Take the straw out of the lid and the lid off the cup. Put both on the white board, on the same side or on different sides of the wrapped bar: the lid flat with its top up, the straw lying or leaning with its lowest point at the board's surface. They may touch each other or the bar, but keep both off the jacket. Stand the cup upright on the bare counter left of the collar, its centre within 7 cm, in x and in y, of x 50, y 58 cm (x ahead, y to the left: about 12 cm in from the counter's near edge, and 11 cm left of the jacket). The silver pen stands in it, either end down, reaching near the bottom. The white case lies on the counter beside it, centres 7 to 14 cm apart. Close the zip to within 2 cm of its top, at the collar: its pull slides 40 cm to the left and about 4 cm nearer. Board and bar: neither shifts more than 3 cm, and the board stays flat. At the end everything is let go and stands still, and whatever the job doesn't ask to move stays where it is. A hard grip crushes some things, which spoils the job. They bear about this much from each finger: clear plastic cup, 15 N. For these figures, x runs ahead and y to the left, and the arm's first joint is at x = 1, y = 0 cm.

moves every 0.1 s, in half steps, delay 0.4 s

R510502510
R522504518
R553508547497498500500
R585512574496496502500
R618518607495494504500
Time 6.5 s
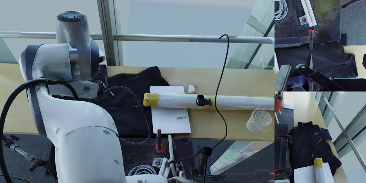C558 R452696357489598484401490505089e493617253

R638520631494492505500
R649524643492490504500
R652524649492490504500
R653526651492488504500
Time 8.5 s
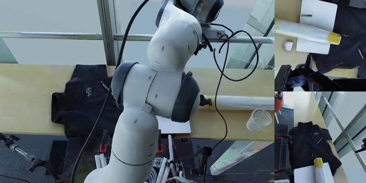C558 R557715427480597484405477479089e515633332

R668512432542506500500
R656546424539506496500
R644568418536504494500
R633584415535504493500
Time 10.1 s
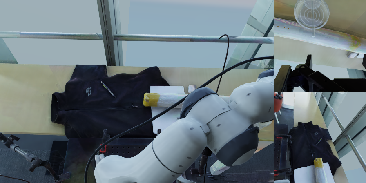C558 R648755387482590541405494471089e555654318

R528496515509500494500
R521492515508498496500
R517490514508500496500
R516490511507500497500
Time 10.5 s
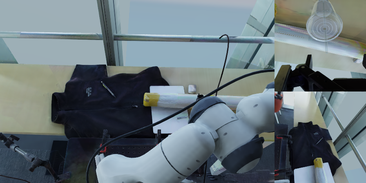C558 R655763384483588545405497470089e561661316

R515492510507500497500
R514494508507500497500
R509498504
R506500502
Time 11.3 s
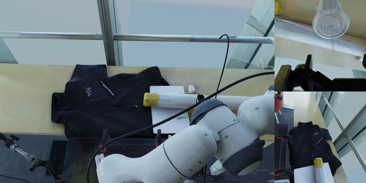C558 R658762386485586548405500470089e562664315

hold
hold
R496516502498500499473
R494530505498502499473
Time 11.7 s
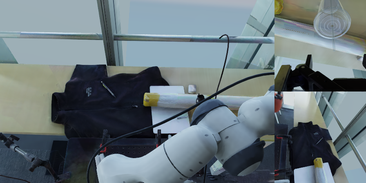C558 R658762386485586548405500470089e562664315

R491554513497502500460
R486570520497504500460
R486572527497502500463
R487564530498502499473
R492546526500500500482
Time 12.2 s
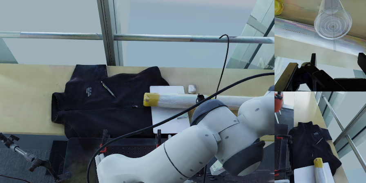C558 R658764387485586549404500470070e562665315

R497532522500500500492
R501516513500500500472
R504508508498500499472
R504502505498500499473
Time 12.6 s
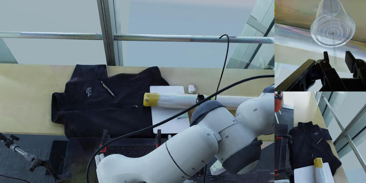C558 R656774390485586548404500471032e563670317

R502500504498500499483
R500500503498500499494
R500502503498500499494
R500502503498500499494
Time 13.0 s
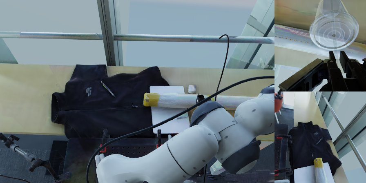C558 R656777392485586548404500471011e564672318

hold
hold
hold
R501500496
R501492496
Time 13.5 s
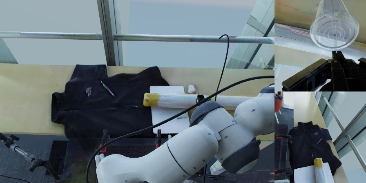C558 R656777392486586548404500471005e564673318

R500484497
R500472497
R497462498
R495462497
R491462496
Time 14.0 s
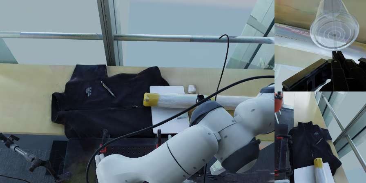C558 R656777392486586548404501471005e563673319

R487472494
R484480491
R482486490498500506494
R482488490498500506494
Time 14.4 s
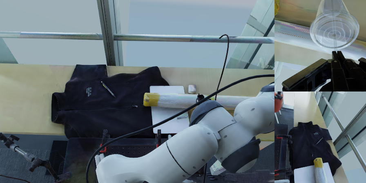C558 R658774393487586549404502471005e563672319

R482488490498500506494
R481488492498500506494
R481488492498498506494
R484490491
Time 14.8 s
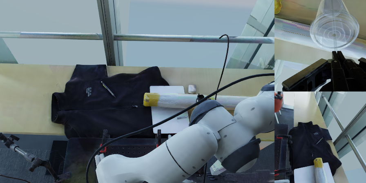C558 R658773393488586549404503472005e563671318

R487494491
R493498493
R496502495
R500504497
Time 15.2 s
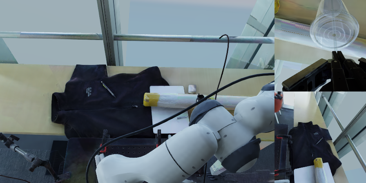C558 R657772393487586549404501472005e563670318

R501504498
hold
hold
hold
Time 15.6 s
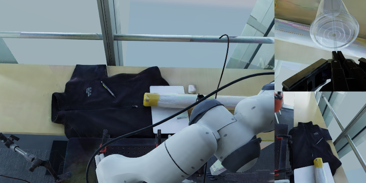C558 R656771392485586548404500472005e562669318

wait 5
R498492506500498500494
R491484509500494500494
R477462518500486500494
R462440530501478498494
R440410543501468498494
R422390552501460498494
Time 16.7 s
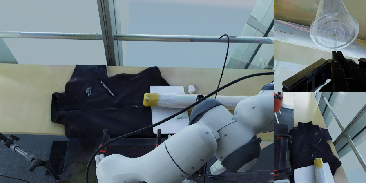C558 R656771392485587548404500471005e562668318

R397374557501452498494
R381366558501448498494
R365366557500448500494
R357370554500448500494
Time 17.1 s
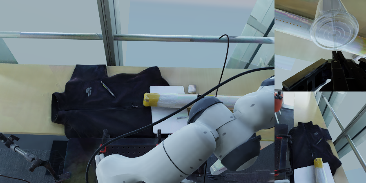C558 R651763396480587546408499461005e560664319

R351378549500448500494
R347384547501450498494
R344390544501450498494
R340394544501452498494
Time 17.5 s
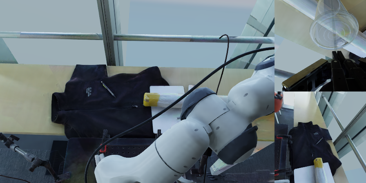C558 R635742406469587540420500440005e554655320

R336400541502454501494
R334406542503454500494
R330414540503454500494
R329420539501456498494
